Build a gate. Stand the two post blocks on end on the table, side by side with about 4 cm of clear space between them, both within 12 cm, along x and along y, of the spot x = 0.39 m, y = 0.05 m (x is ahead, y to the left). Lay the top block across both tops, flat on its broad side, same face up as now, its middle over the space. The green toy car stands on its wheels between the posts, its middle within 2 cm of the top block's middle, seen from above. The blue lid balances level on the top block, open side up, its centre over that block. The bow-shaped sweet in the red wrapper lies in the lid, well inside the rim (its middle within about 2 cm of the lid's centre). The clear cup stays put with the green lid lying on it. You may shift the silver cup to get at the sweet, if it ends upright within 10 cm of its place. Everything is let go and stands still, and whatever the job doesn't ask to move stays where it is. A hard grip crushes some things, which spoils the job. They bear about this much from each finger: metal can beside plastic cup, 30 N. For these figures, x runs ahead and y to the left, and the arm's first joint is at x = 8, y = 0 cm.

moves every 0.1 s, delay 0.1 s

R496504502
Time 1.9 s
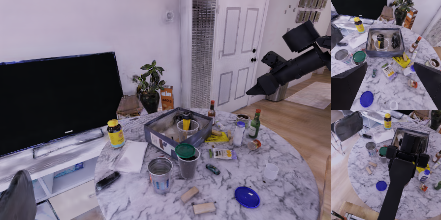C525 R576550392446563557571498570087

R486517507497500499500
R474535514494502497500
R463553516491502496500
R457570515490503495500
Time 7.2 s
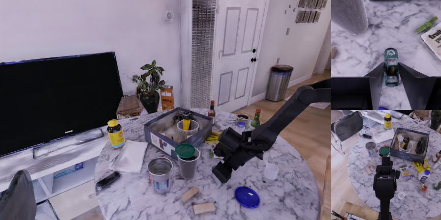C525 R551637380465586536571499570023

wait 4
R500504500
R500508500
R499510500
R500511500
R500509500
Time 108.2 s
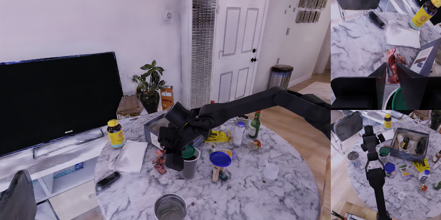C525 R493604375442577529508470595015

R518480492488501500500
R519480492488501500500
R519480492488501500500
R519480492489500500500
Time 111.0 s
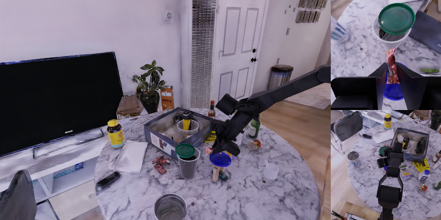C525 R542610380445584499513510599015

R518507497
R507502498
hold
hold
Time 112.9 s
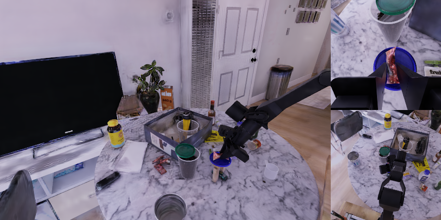C525 R550617379440580496512514598015

hold
hold
hold
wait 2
R500500500501500500517
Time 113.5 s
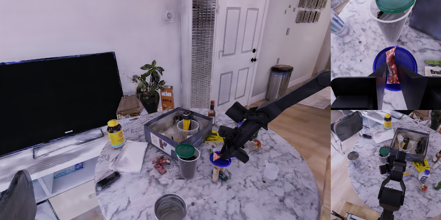C525 R550618379440580496512514598015

R500500500500500500517
R500500500500500500511
R500498501
hold
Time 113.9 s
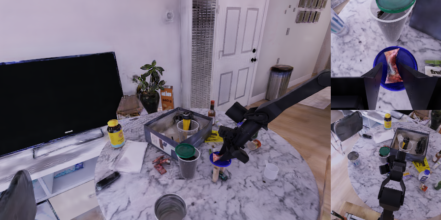C525 R550618379441580496512514598030

hold
hold
hold
R500499500500500500519
R500498500500500500519
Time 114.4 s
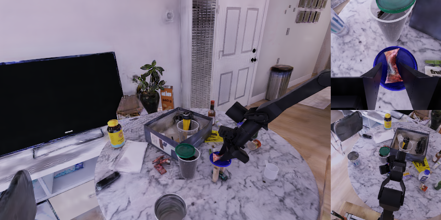C525 R550618379440580497512513598031

R499493500500500500510
R500491500
R500478501501502501511
R500468500503502503509
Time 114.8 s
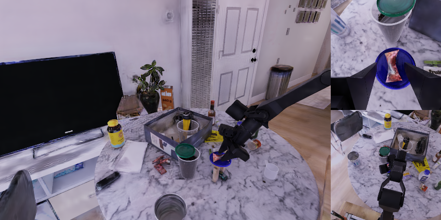C525 R550615379440580497513513598053

R501460491506505509530
R502458482509508513524
R502467479508508512515
R502475482507507509500
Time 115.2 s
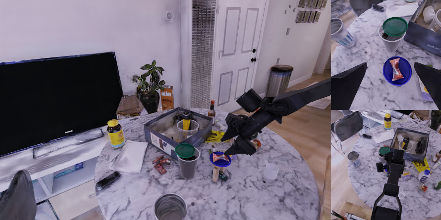C525 R550602376432573506518508598089

R502480484506506508500
R502481484506505507500
R501488490504503504500
R501496497
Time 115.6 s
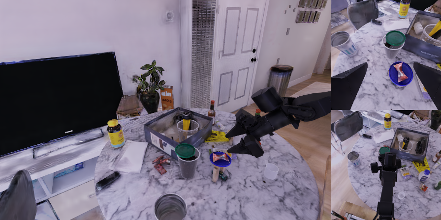C525 R550592369425563520526500597086

hold
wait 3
R499501500
R493502499500499501500
R486505498501498502500
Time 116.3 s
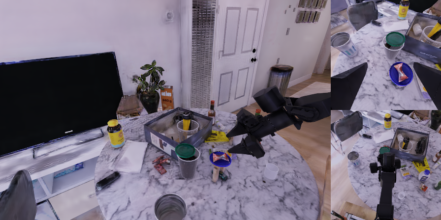C525 R550592368425562521526499596086

R479508496502497503500
R474511495502498504500
R470514492502497504500
R467517488502496505500
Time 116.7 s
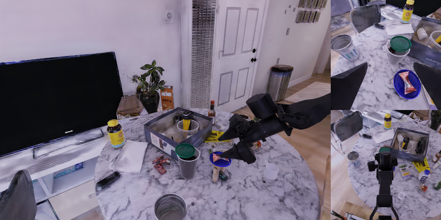C525 R541595366421559520523498597086

R465519484502495506500
R464522480501495506500
R465524476501495506500
R467525472501495507500
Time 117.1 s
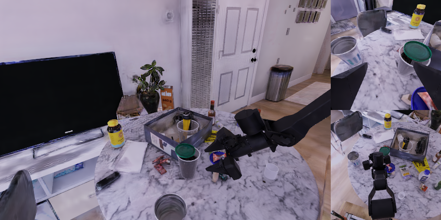C525 R528603359416552515516497599086

R471525469501495508500
R475526467501495508500
R480527466500494507500
R484526466500495507500
